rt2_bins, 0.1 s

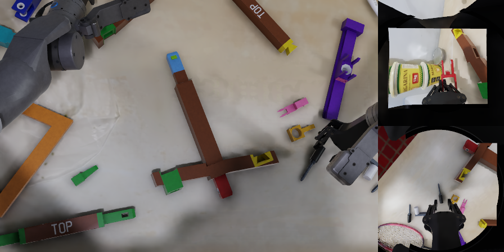R 335 -218 71, -19 17 -97, 64 77 1, 35. L 671 256 79, 88 -14 -45, -47 -24 -85, 5. Camera 178 198 848, 24 -18 -96, 1 -98 18

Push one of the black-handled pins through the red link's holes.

0 129 126 127 126 127 131 133 128 128 128 128 128 128 255
